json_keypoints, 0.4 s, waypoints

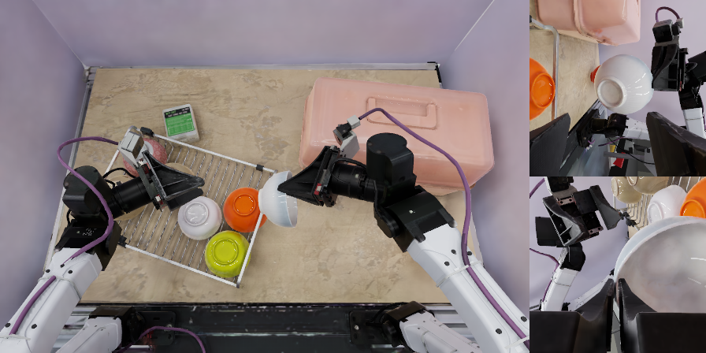R 269 -51 270, 35 85 -39, -12 -37 -92, 4. L 284 131 234, 50 -85 -16, -4 -21 98, 72. Camera 79 -16 847, 34 1 -94, 0 -100 -1
{"right": {"points": [227.2, -152.9, 316.6, 270.9, -46.4, 280.8, 267.9, -55.3, 258.6]}, "left": {"points": [224.4, 233.3, 254.1, 282.3, 121.3, 279.4, 285.9, 140.8, 189.3]}}

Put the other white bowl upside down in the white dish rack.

{"right": {"points": [230.5, -130.9, 319.2, 275.2, -20.0, 305.1, 274.0, -23.8, 285.5]}, "left": {"points": [221.3, 223.7, 243.4, 280.3, 116.4, 281.9, 279.7, 122.3, 190.7]}}
